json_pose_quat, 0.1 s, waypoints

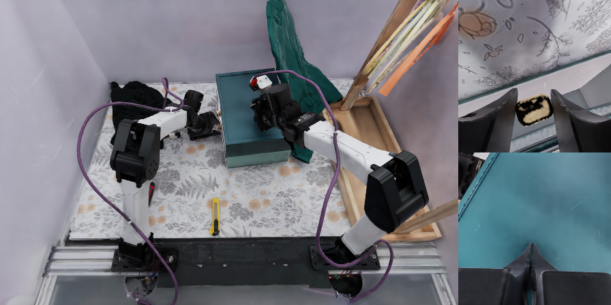R 412 -52 183, 73 44 -52, 53 -85 2, 0. L 482 93 32, 36 -29 -89, 93 13 34, 38. Camera -129 21 853, 52 2 -85, -1 -100 -3
{"right": {"position": [0.412, -0.052, 0.183], "rotation": [0.125, -0.838, -0.244, -0.472], "gripper": 0.000}, "left": {"position": [0.482, 0.093, 0.032], "rotation": [0.237, 0.661, 0.712, 0.017], "gripper": 0.038}}

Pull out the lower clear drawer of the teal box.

{"right": {"position": [0.399, -0.057, 0.156], "rotation": [0.115, -0.863, -0.252, -0.423]}, "left": {"position": [0.483, 0.081, 0.043], "rotation": [0.245, 0.665, 0.706, 0.017], "gripper": 0.000}}
